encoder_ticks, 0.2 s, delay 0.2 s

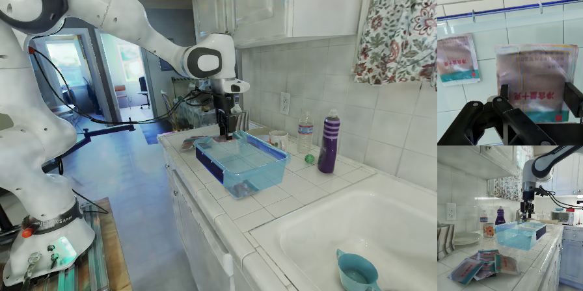R joints -46 7 40 -117 -4 123 11, 568 -58 157, 0 1 -100, 23 97 1, 65. Camera 156 -695 438, 47 79 -38, 84 -53 -7
1530,2130,2508,718,2000,3448,2170,65

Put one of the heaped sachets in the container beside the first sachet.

1507,2193,2476,747,1970,3448,2046,55
